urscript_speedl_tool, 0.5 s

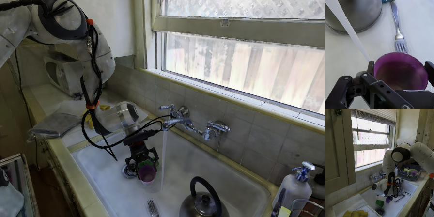R -59 611 533, 39 69 -61, -90 13 -43, 78. Camera 547, 0 47 89, 100 -1 0

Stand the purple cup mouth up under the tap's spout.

speedl(in_tool([0.017, -0.058, 0.052, 0.35, 0.29, -0.43]), a=5)
rq_move(148)
